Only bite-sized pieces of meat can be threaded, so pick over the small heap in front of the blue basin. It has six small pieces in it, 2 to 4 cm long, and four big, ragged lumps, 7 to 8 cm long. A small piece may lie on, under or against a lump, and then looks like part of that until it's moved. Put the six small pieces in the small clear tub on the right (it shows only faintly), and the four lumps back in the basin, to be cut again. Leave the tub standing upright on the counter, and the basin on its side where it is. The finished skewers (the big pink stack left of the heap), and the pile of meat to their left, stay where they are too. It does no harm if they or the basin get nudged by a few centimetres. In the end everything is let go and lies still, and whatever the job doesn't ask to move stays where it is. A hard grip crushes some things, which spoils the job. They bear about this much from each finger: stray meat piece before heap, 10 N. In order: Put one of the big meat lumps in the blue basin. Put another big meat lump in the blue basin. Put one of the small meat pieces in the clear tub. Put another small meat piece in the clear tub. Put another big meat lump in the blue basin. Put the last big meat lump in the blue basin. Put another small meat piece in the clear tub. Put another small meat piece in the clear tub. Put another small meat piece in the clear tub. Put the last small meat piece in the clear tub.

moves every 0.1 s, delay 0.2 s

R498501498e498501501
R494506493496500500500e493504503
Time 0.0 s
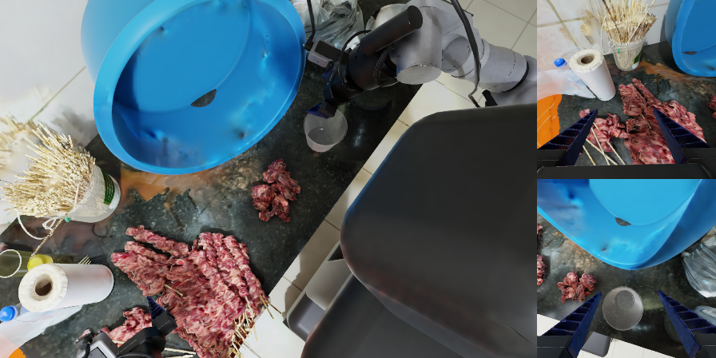C574 R526670354448583520538502592103e619628330 L427668230449558563580504561103e509641144

R488511485492500499500e486508506
R482516478490500498500e478511509
R476519470488499497500e471513511
R474521464487498495500e464513512
R474520459487497493500e458512513
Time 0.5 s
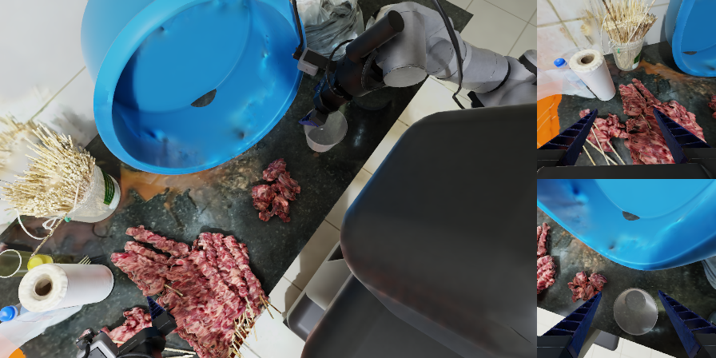C574 R519676345451587508539514591103e610631333 L427668230449558563580504561103e509641144

R475520456488496490500e454509513
R477519456491494488500e450505513
R482517458494493487500e449500511
R488515463497494486500e450496509
R493513470501494485500e450492507
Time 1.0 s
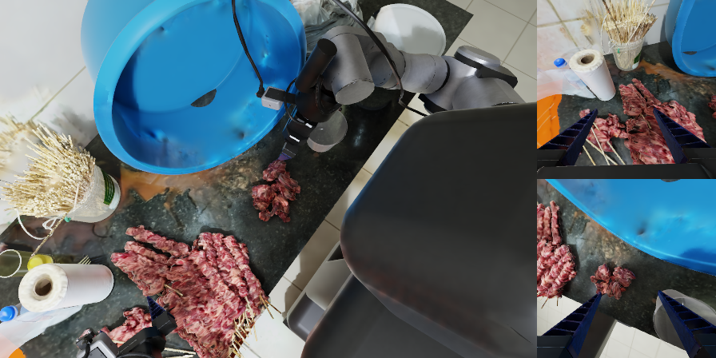C574 R507686323468594488536524590103e588635339 L427668230449558563580504561103e509641144

R496510478504494485500e452489505
R499508486507494487500e457487503
R501506493508495488500e464486501
R502504498508497490500e471488500
R502502501507498493500e479490499
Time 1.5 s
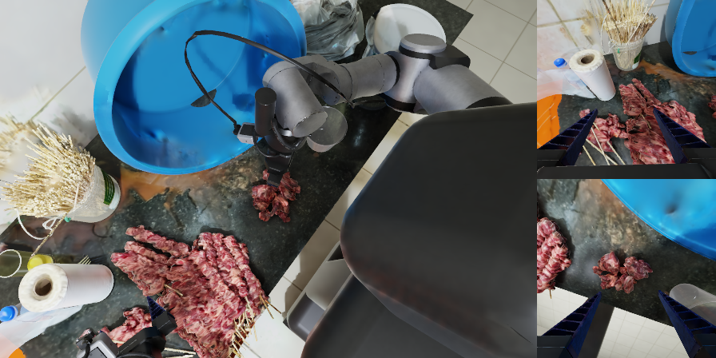C574 R506692313494600493532509594103e567630342 L427668230449558563580504561103e509641144

R501501502504499496500e488494500
Re495497500
hold
hold
hold
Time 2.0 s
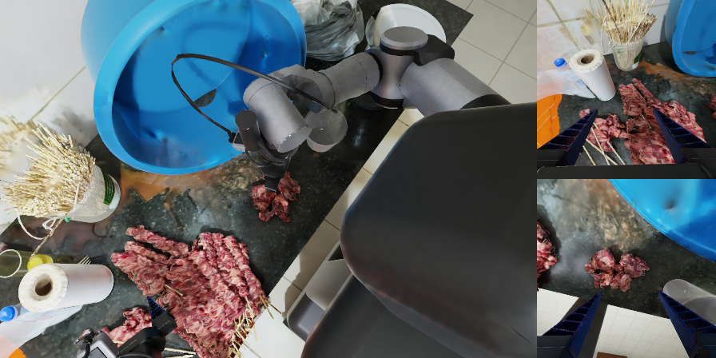C574 R507692313500600499531500595103e559627341 L427668230449558563580504561103e509641144

hold
R498504502500508500492
R495509504500516500492
R494511505500519500495
R494511505500519500500e498490505
R493511505500519501500e498486507
R494510509501518500500
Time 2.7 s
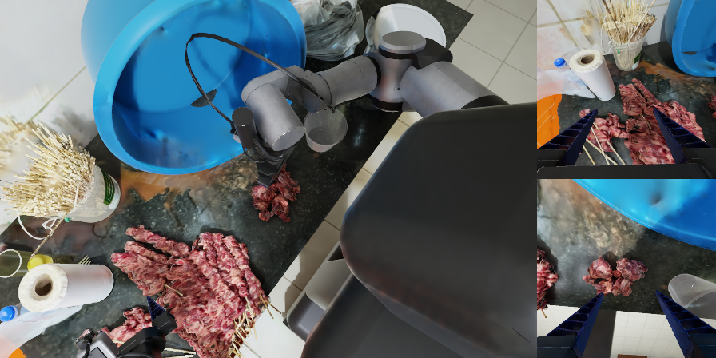C574 R504696314500600499555501584095e559628341 L427668230449558563580504561103e509641144

R495511507500518500500
R494511505500519500500
R494511505500519500500e498499500
R493511505500519500500e498497501
R497512506501511500500
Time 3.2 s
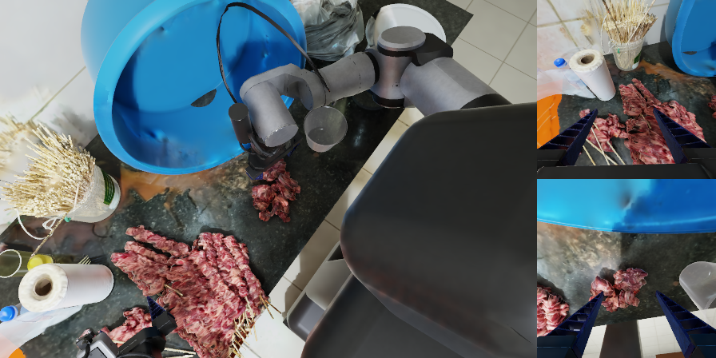C574 R501702317500600499580500559095e559627342 L427668230449558563580504561103e509641144

R499514502
R500515499
R500515499
R500515500
R501514500
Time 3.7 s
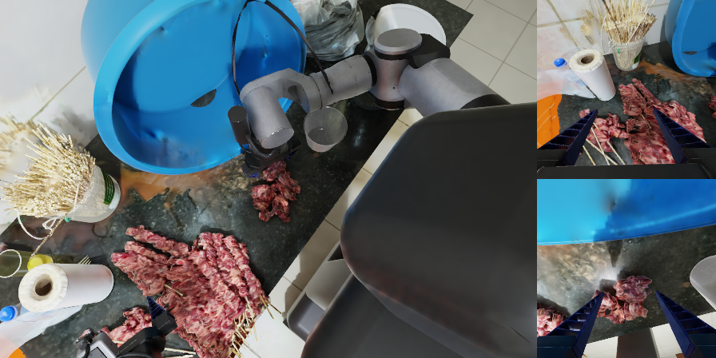C574 R500708319500600500586500551095e558628341 L427668230449558563580504561103e509641144

R501511500
R500509499
R499505499500499500460
R500502500500499500460
R500500500500500500460
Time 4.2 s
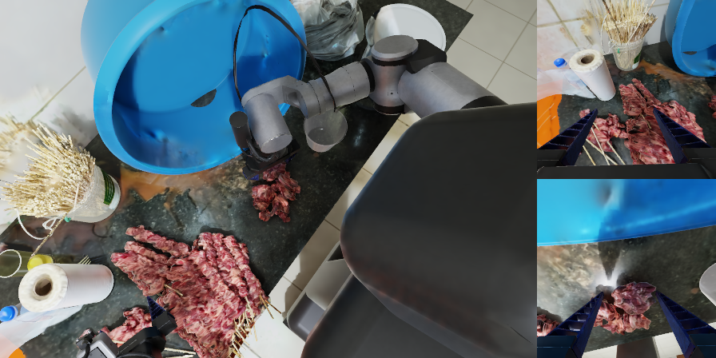C574 R501713319500600500586500551081e558630340 L427668230449558563580504561103e509641144

R499500500500500500460
R499500500500500500471
R500500500500500500472
R500500500500500500473
R500500500500500500473
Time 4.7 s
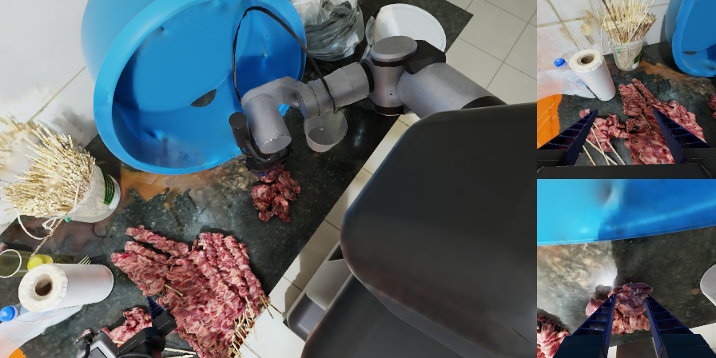C574 R500714319500600500586500552048e558630339 L427668230449558563580504561103e509641144

R500494500
R500488500
R499485501
R499485501
R499484501
R499489502
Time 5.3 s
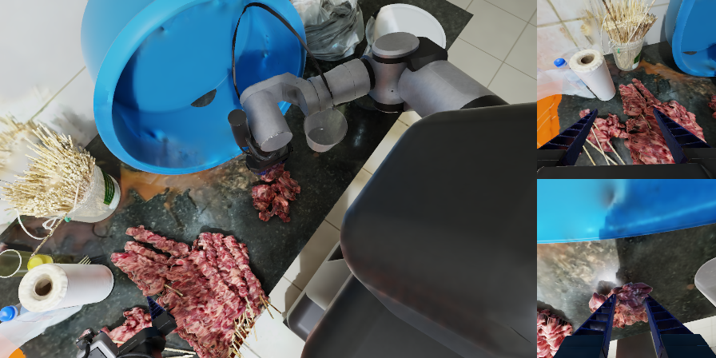C574 R501709318501600500586499552048e558628340 L427668230449558563580504561103e509641144

R500490502
R501487501
R499484501
R499485501e499486507
R499485502e499484507
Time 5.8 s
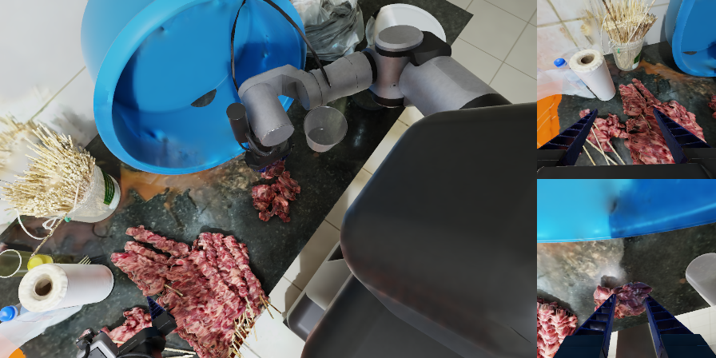C574 R501702318501600500586500552048e558625342 L427668230449558563580504561103e509641144

R499490502
R500496501
hold
hold
hold
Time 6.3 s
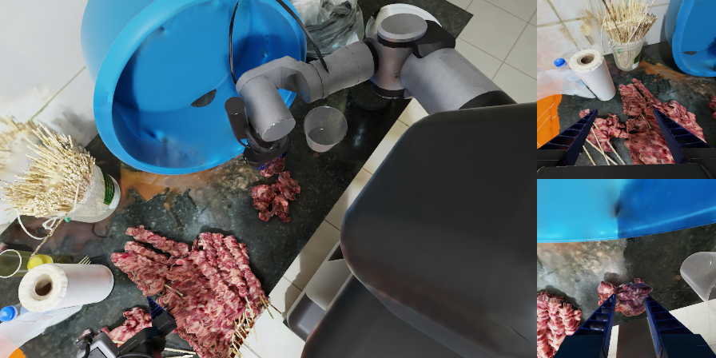C574 R500698319500600500586500552048e556622343 L427668230449558563580504561103e509641144

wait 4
R491501503500500503490e499501499
R467504512502502509490e494503496
R438506525505503516490e487507491
R420504537507503521490e481509487
R415501548510503522490e479509485
R421499555513502521490e477509483
R432497554514501518490e478508482
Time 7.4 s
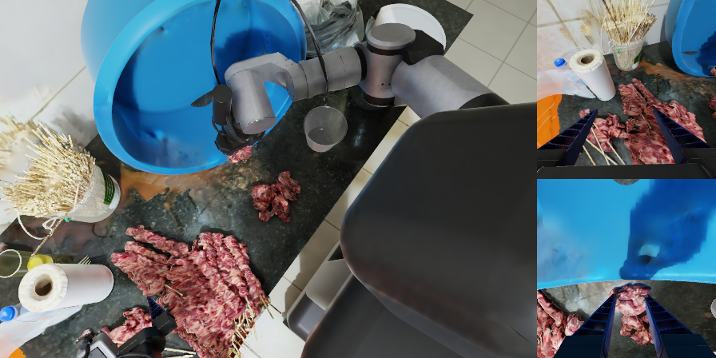C574 R469700334471595512584519550048e551625339 L427668230449558563580504561103e509641144

R449498548514500514490e481507483
R465499536512500509490e485505486
R482500521507500504490e491503491
R493500507502500502490e497501496
R498500501
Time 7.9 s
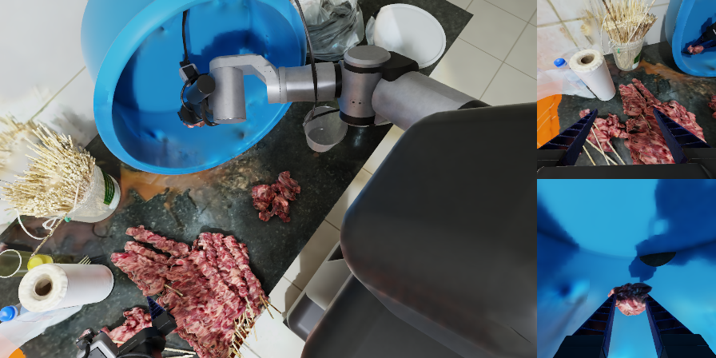C574 R445698356451581532579525556048e542628332 L427668230449558563580504561103e509641144

hold
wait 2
R499506501
R499510501
R500512500
R499510499
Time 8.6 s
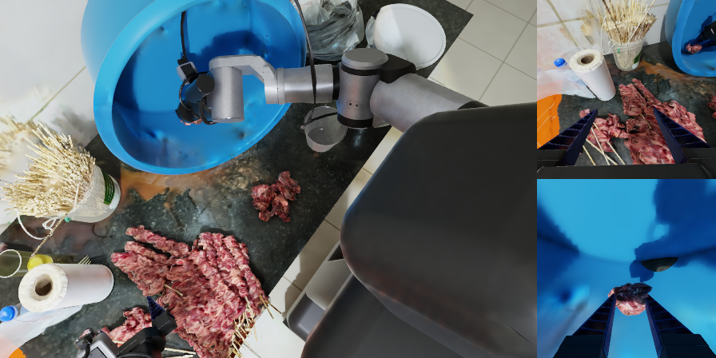C574 R444700357450581532579526556048e541628331 L427668230449558563580504561103e509641144

R499509500
R499507500
R500506500
R500505498
R500502498500499500529
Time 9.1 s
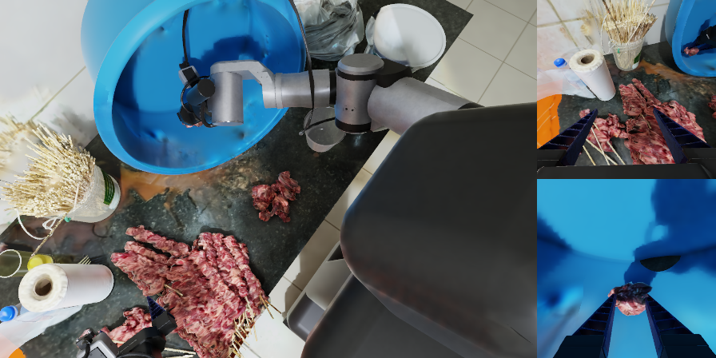C574 R444704357451581532579526556048e540629329 L427668230449558563580504561103e509641144

R500500499500499500529
R500494499500500500522
R501488499
R501485499
R501484499
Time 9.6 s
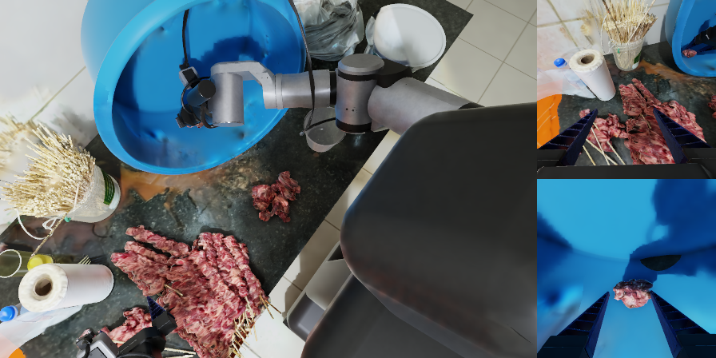C574 R444702356451581532579526556075e541629330 L427668230449558563580504561103e509641144

R500491499
R499497500
hold
hold
R501500497e500500501
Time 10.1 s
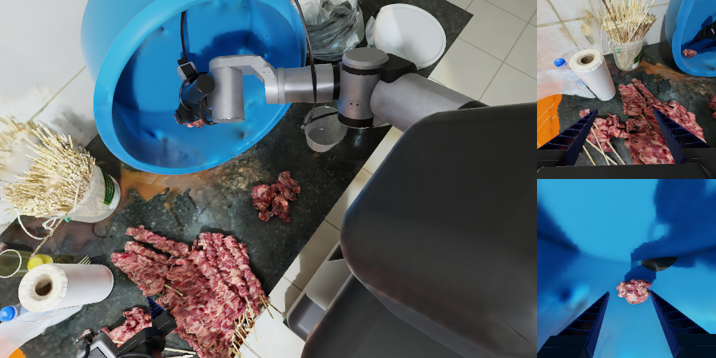C574 R444698356451581532579526556075e542628332 L427668230449558563580504561103e509641144

R505499489498498498500e503499503
R511500478496496496500e506498505
R518501468495494494500e509498508
R527503459495492491500e512498510
R537503453494490489500e514497511
R547504449493489487500e516496512
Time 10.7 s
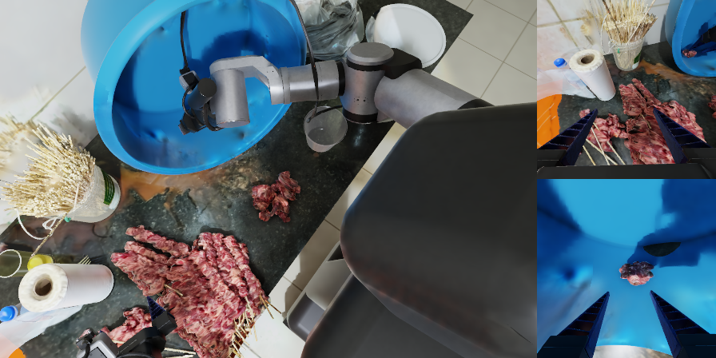C574 R452699343456587522576523560075e545627335 L427668230449558563580504561103e509641144

R557504449494488485500e517496512
R565504450495487484500e517495512
R571503454496486483500e517495511
R573501461497486483500e516495510
R569499469497488485500e515495509
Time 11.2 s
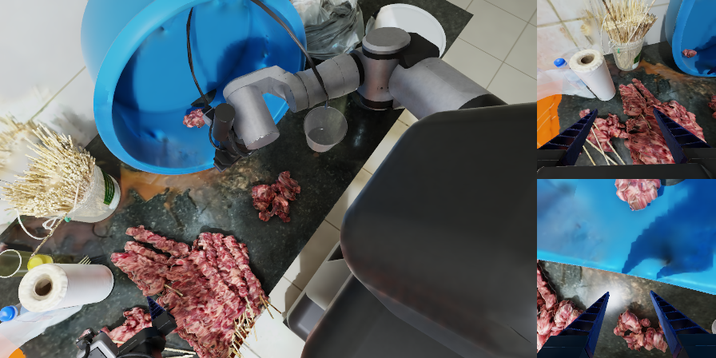C574 R482700318479598505566511574075e553625340 L427668230449558563580504561103e509641144

R560498478498490487500e513496507
R547497485499492490500e509497505
R528498491500495494500e505498502
R512500497500498497500e501500501
R504500499
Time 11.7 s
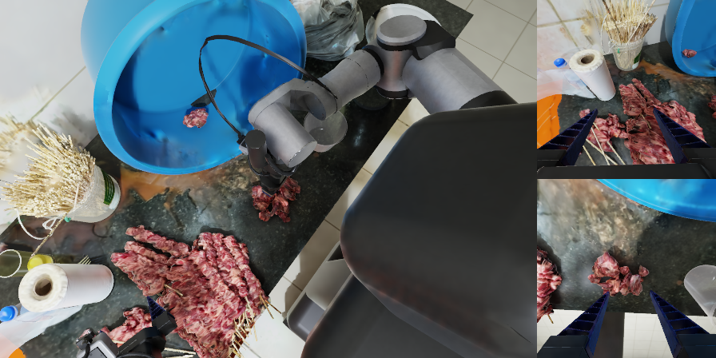C574 R509699307499600500555501584075e559623344 L427668230449558563580504561103e509641144

hold
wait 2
R501506501501503500500
R501512500501507500500
R501515498499507500500
R500510498499504500500
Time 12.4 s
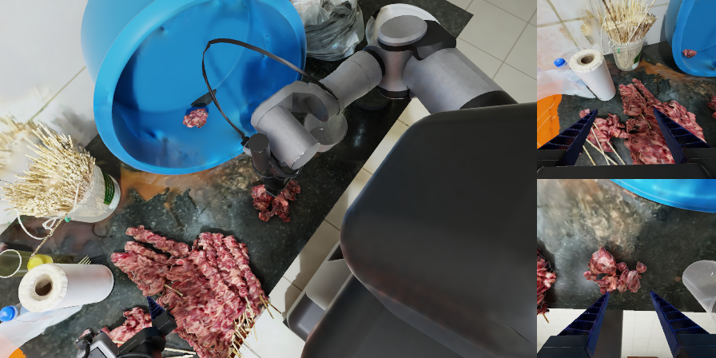C574 R510701307500600501559500581075e559624344 L427668230449558563580504561103e509641144

R500510499
R500513498
R501516498e498502498
R500515499e498502498
R499510500
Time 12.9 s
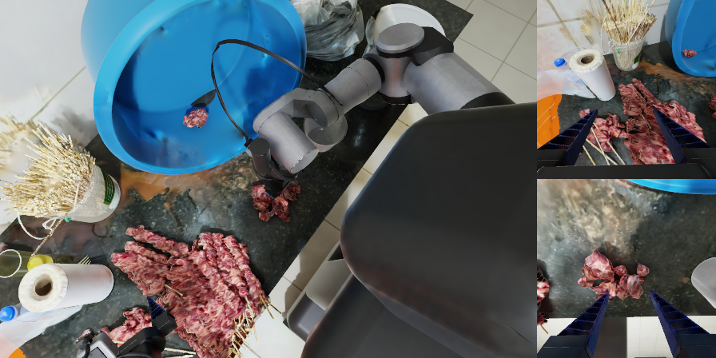C574 R510708306500600500561500579075e560626342 L427668230449558563580504561103e509641144

R499508499
R500508498
R500505499500500500460
R500502499500500500460
R499501499500500500460
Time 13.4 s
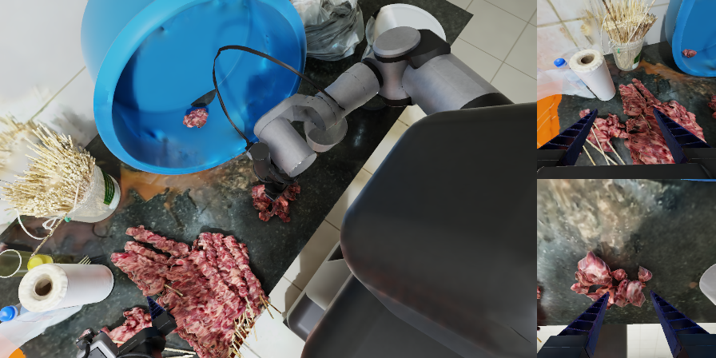C574 R510712306500600500562500579061e560627342 L427668230449558563580504561103e509641144

R499501499500500500460
R499501499500500500460
R499500499500500500461
R500494499
R500488500
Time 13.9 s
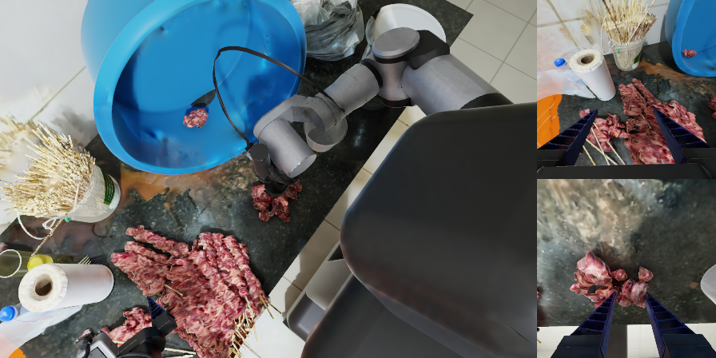C574 R510712306500600500562500579051e560627342 L427668230449558563580504561103e509641144

R499485501
R499484501
R499484501
R499490501
R500490501
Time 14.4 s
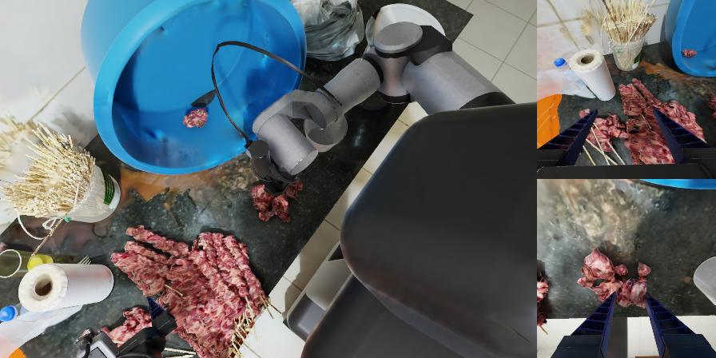C574 R510705306500600500562500579051e559625343 L427668230449558563580504561103e509641144

R501487501
R499484501
R499485501
R499485501
R500490501e498487505
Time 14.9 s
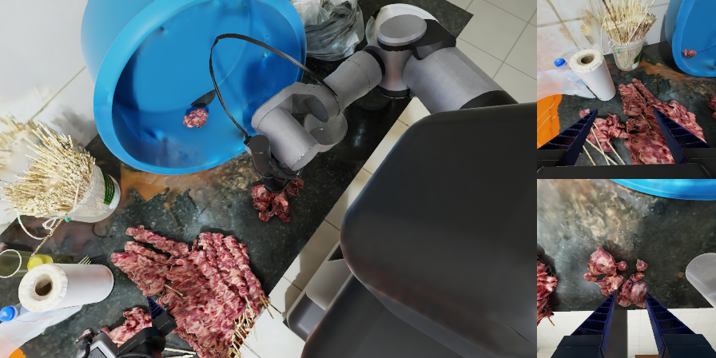C574 R510699306500600500562500579051e559622344 L427668230449558563580504561103e509641144

R499495501e498489504
hold
hold
hold
hold
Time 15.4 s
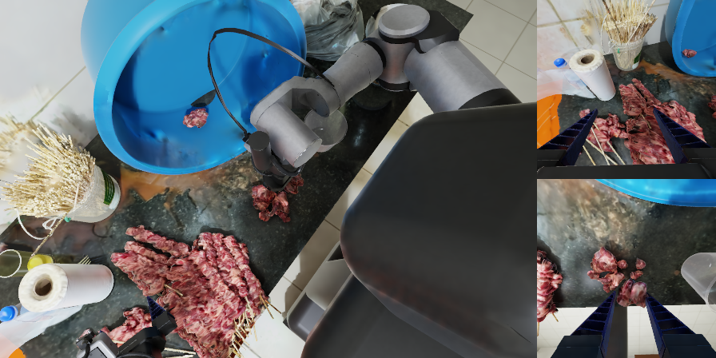C574 R510697306500600500562500579051e558619345 L427668230449558563580504561103e509641144

R494501503500500502490e501500500
R477502511500499507490e501502500
R457503524501498512490e502506498
R442503537504498516490e501508497
R434501549506498519490e501510496
R435499563509498520490e503511496
R444497574513498518490e503511496
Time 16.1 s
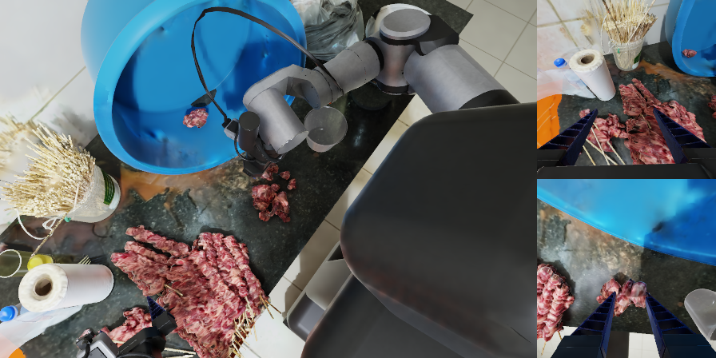C574 R486697321476597505556510582051e559622344 L427668230449558563580504561103e509641144

R457496577515497514490e502511495
R469496575515497511490e502511495
R482498568514499507490e502509496
R492500552511499504490e502507497
R497500530507499502490e501505498
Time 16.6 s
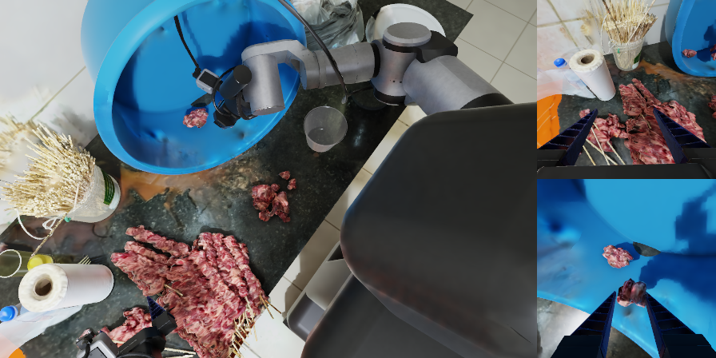C574 R465695360452584527549499587051e560626343 L427668230449558563580504561103e509641144

R500501511e501502499
hold
hold
hold
hold
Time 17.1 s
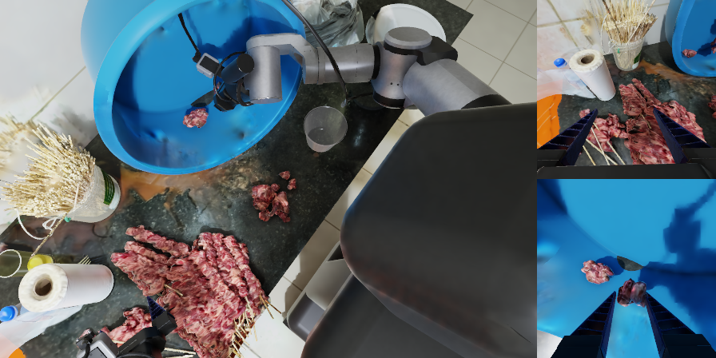C574 R464695368451581532548495588051e561628342 L427668230449558563580504561103e509641144

R499505500
R498509500
R499511500
R500511501
R500510501
R500507501
R500505500
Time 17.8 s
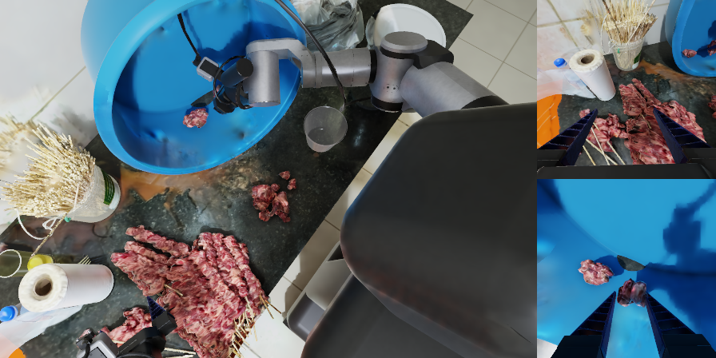C574 R463700368451581532548495588051e560629341 L427668230449558563580504561103e509641144

R501504500
R501502499500500500514
R500500500500500500514
R500494499500500500511
R501488499
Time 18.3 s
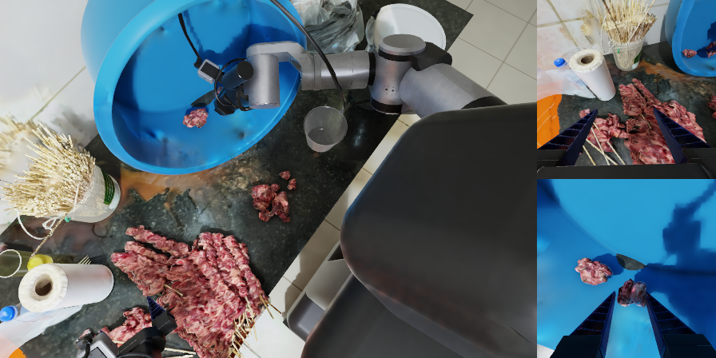C574 R464701368451581532548495587063e560629340 L427668230449558563580504561103e509641144

R502484500
R502484501
R501490500
R500496501
hold
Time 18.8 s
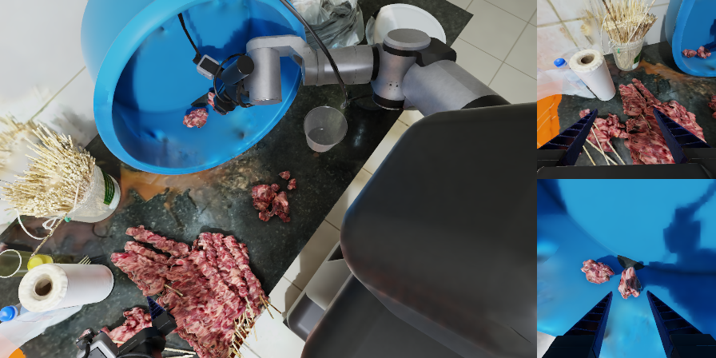C574 R464695367450581532548495588064e561628342 L427668230449558563580504561103e509641144

hold
R504501493498501499500e500499501
R513506471492502495500e501498502
R527511444486502490500e502497503
R544513425483502485500e504496504
R561511418483502480500e505495504
